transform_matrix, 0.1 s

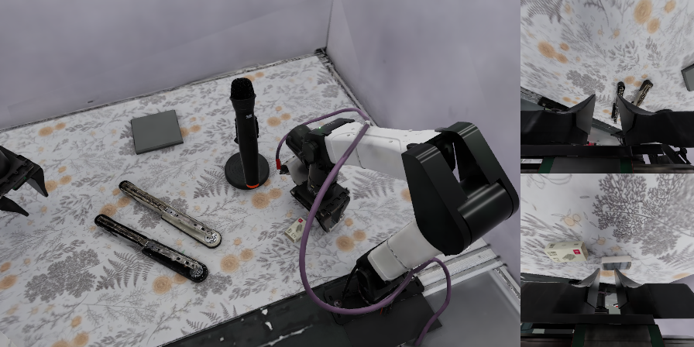R 170 -281 27, -2 -3 -100, 37 -93 2, 28. L 367 295 141, 11 11 -99, 71 -71 0, 46. Camera -124 -19 729, 55 -19 -82, -34 -94 -1
right matrix: 0.930 0.366 -0.021 0.170 0.366 -0.930 -0.030 -0.281 -0.031 0.020 -0.999 0.027; gripper: 0.028
left matrix: 0.697 0.708 0.111 0.367 0.699 -0.706 0.112 0.295 0.158 0.000 -0.988 0.141; gripper: 0.046

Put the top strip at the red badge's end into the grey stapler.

right matrix: 0.931 0.366 0.002 0.176 0.366 -0.930 -0.024 -0.280 -0.007 0.023 -1.000 0.023; gripper: 0.027
left matrix: 0.697 0.708 0.110 0.367 0.699 -0.706 0.112 0.295 0.157 -0.001 -0.988 0.141
